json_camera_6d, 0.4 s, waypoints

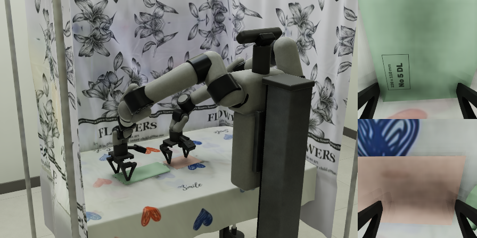R -7 171 2018, 5 93 36, -79 26 -56, 89. L -228 225 1872, 3 96 27, 58 20 -79, 90. Camera 824, 0 -95 -32
{"right": {"position": [-0.007, 0.171, 2.018], "rotation": [0.610, 0.261, -0.748, -0.791, 0.256, -0.556], "gripper": 0.089}, "left": {"position": [-0.228, 0.225, 1.872], "rotation": [0.812, -0.180, 0.555, 0.582, 0.199, -0.788], "gripper": 0.090}}

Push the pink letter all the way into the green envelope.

{"right": {"position": [-0.003, 0.180, 2.023], "rotation": [0.617, 0.258, -0.744, -0.786, 0.254, -0.564], "gripper": 0.090}, "left": {"position": [-0.224, 0.232, 1.869], "rotation": [0.821, -0.174, 0.544, 0.570, 0.193, -0.798], "gripper": 0.089}}
